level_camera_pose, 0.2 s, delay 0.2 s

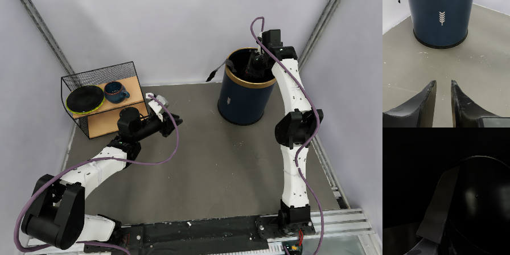R 233 645 698, -24 73 64, 93 36 -5, 3. L -50 629 452, 81 8 58, 59 -3 -81, 20. Camera 858, 0 84 55, 100 0 0
R558661425476573564593536495003 L487657363581508558559497419020

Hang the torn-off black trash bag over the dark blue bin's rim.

R558662424476573563593536494000
